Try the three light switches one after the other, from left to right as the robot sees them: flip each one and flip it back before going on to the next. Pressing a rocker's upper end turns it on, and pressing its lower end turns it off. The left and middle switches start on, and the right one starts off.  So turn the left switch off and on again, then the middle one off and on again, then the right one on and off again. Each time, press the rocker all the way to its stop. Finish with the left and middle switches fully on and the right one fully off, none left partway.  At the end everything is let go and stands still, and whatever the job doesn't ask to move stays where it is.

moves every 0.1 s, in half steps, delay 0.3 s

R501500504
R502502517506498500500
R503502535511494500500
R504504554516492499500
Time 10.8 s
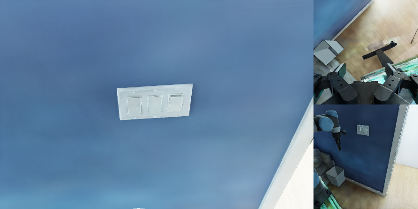C553 R492710298498600500582501442085

R506506571518488499500
R507508584524486499500
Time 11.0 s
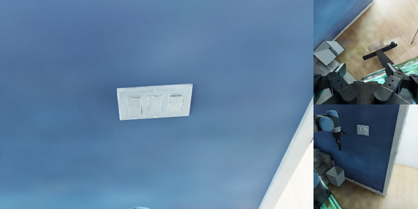C553 R493710300498600502582503443085

R507506595530484500500
R506504604533482497500
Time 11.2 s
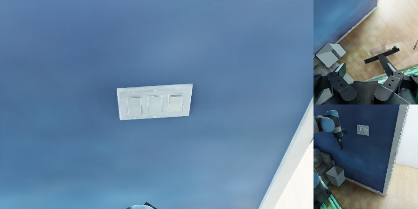C553 R493710305499600508584505445085

R506500609534480496500
R505498611536478494500
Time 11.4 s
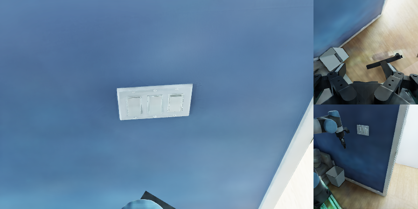C553 R494710313498599516586510450085

R500496609537476493500
R499494605539476491500
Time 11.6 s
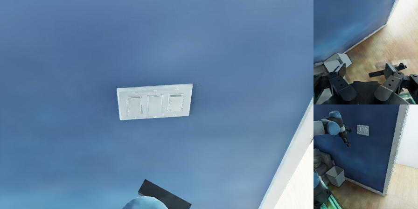C553 R495709323498596527589514456085

R496490602540476490500
R495486595540476490500
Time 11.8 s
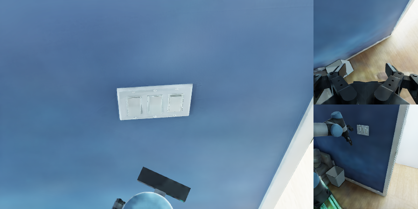C553 R495708334498592538592517464085

R493484586540476487500
R490484575536476486500
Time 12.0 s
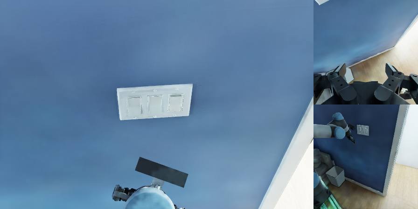C553 R495707344498587550595518474085

R489484565536478486500
R488484555533480486500
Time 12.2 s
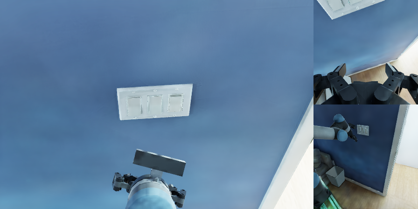C553 R495705352496579561597517483085

R487484545532482487500
R487486536526484487500
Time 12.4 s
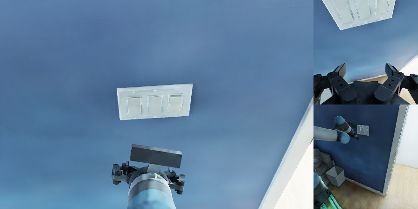C553 R494702359495571570599514493085

R488490528522486488500
R488494519517488489500
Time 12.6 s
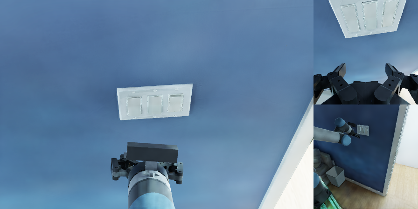C553 R493700365494563577600510500085

R491498511513492493500
R494502505507494496500
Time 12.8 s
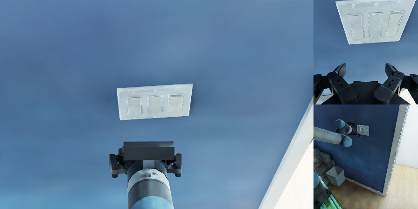C553 R492698368493557582600505506085

R496508501
R497510500
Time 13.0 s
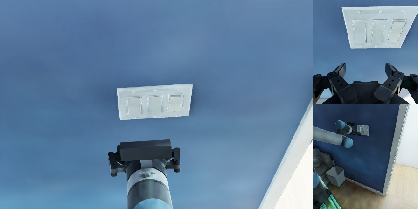C553 R492696370492552585600501509085

R499510499
R500508497
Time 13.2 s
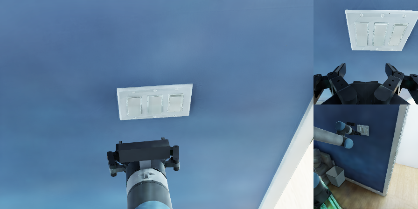C553 R491696371491550586599500511085

R500508497
R500508497
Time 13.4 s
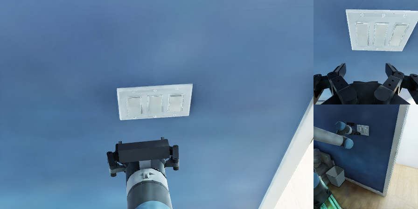C553 R491696371491550586599500511085

R499506499
hold
hold
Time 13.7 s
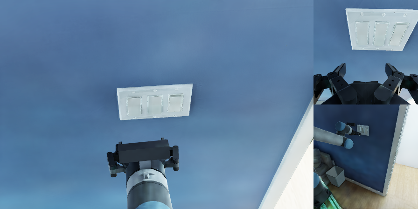C553 R491696371490550586599500511085

hold
hold
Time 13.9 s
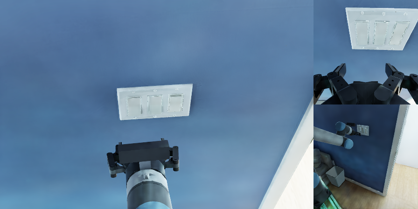C553 R491697370490550586599500511085

R495496510500500500460
R491494519500500500460
R489490527500500500460
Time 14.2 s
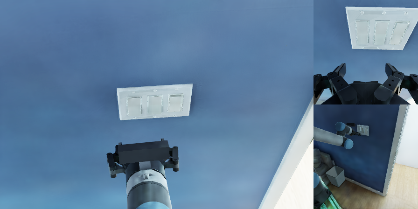C553 R491697370490550586599500511085

R491492519500500500460
R492490518500500500460
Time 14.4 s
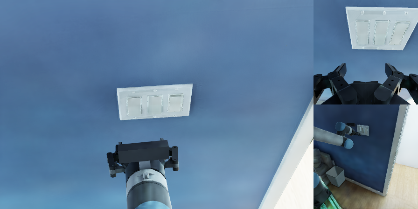C553 R490697371490550586599500511077

R492492518500500500460
R494490522500500500470
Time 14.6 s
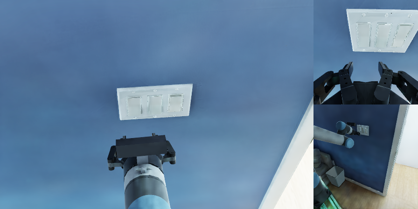C553 R490696373490550586599500511049

R494492520500500500484
R495492518
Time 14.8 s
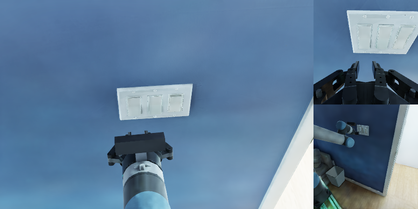C553 R489696375490551586599500511023

R495494513
R497494511
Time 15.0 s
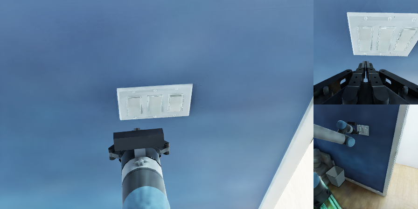C553 R488696376490551586599500511002

R497494511
R497494514
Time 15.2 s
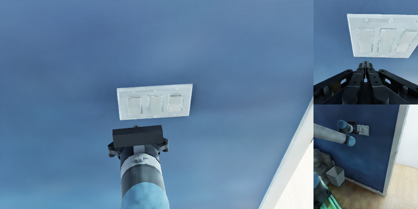C553 R488695378490551586599500511002

R497494514
R497494511
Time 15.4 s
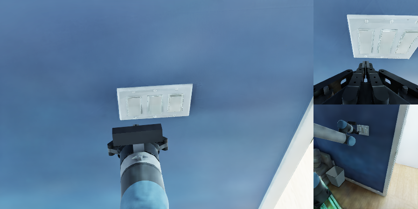C553 R488695378490551586599500511002

R498494510
R498494510
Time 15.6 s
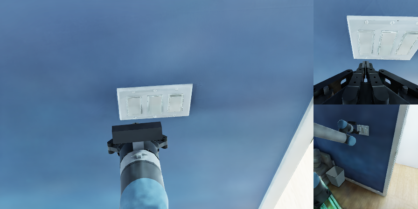C553 R488695379490551586599500511002

R498494510
R497494508
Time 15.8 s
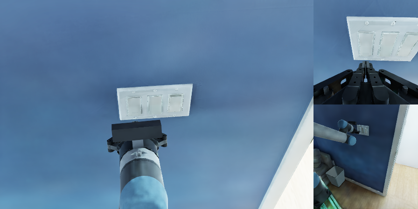C553 R487695380490551586599500511002

R498494507
R498494507
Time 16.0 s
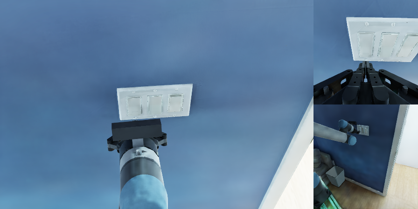C553 R487695381490551586599500511002

R498494507
R498496507
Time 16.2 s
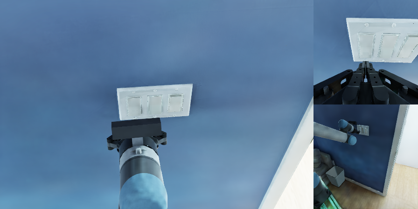C553 R487695381490551586599500511002

R498496507
R500496508
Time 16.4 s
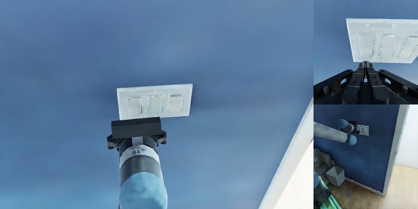C553 R487695382490551586599500511002

R498494507
R498494507
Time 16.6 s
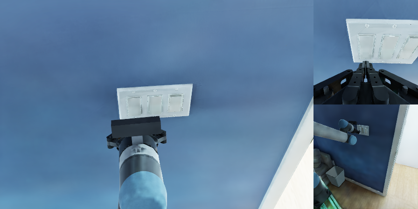C553 R487695382490551585599500511002

R498494507
R498494507
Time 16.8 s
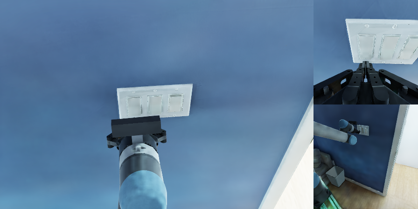C553 R487695383490551585599500511002

R500494506
R498494504
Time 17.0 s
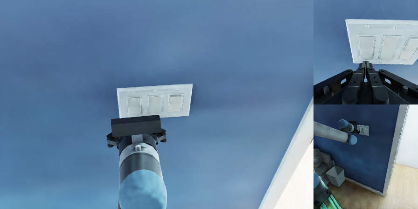C553 R487695383490551586599500511002

R498496504
R498496504
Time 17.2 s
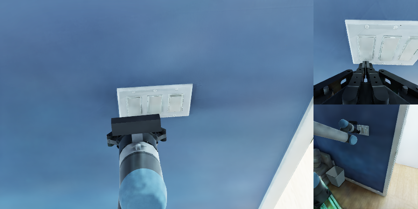C553 R487695383490551586599500511002

R498494504
R500496503
hold
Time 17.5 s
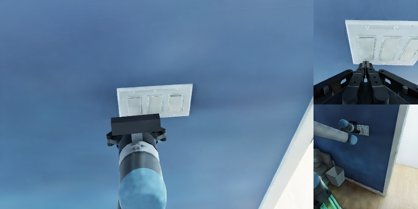C553 R487695384490551586599500511002

hold
hold
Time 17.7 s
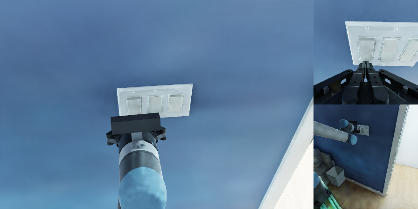C553 R487694384490551586599500511002

R502496496
R502494490
R500482489
R502474490
R502472493
